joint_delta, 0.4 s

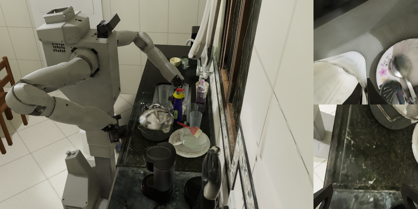R joints -34 -110 75 138 -12 4 26, 266 -304 197, 20 54 -82, 92 17 34, 89. L joints 55 64 -90 -91 2 -2 54, 485 317 -13, -6 -31 -95, -93 37 -6, 6. Camera 646 -1518 1281, -14 81 -56, 99 16 0

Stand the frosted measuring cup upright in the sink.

R500500500500500500500501 L500502499499500500500524
